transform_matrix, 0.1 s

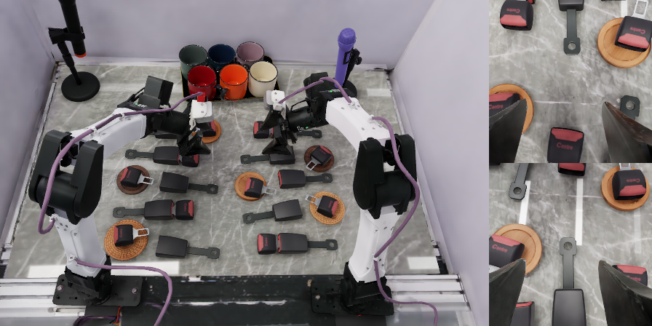R 387 -83 129, -7 88 -48, 100 9 3, 74. L 383 71 123, 11 -87 -48, -99 -11 -5, 74. Camera -165 12 963, 49 -4 -87, 2 -100 6
right matrix: -0.065 0.996 -0.066 0.387 0.472 0.089 0.877 -0.083 0.879 0.025 -0.476 0.129; gripper: 0.074
left matrix: 0.012 -0.993 0.115 0.383 -0.482 -0.106 -0.870 0.071 0.876 -0.045 -0.480 0.123; gripper: 0.074

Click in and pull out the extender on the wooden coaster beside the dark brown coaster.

right matrix: -0.031 0.999 -0.045 0.420 0.449 0.054 0.892 -0.041 0.893 0.007 -0.450 0.125
left matrix: 0.032 -0.997 0.074 0.398 -0.479 -0.080 -0.874 0.109 0.877 -0.007 -0.480 0.120
